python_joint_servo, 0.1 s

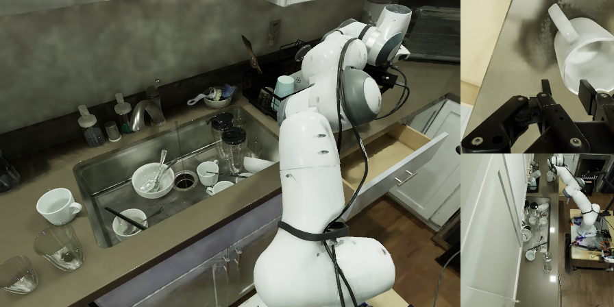R joints -25 48 -56 -69 42 112 -11, 398 -681 130, 10 -21 -97, 91 42 0, 36. Camera -89 264 705, 61 -40 -69, -55 -83 0
arm.servo_j([-0.437, 0.836, -0.980, -1.208, 0.731, 1.951, -0.196])
arm.gripper.move(0.036)

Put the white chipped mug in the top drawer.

arm.servo_j([-0.432, 0.846, -0.981, -1.196, 0.732, 1.941, -0.167])
